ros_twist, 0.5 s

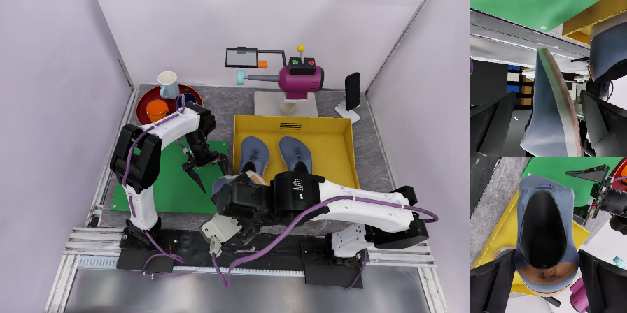R 67 7 291, 28 41 -87, 62 62 49, 76. L 174 101 136, -53 -32 -79, 59 -81 -7, 83. Camera -165 19 903, 50 2 -86, 7 -100 2

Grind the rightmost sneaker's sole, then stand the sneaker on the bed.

right_twist: {linear: {x: 0.000, y: 0.000, z: 0.000}, angular: {x: 0.00, y: 0.00, z: 0.00}}
right_gripper: {position: 0.037}
left_twist: {linear: {x: -0.033, y: -0.030, z: 0.008}, angular: {x: 0.01, y: 0.00, z: 0.00}}
left_gripper: {position: 0.083}
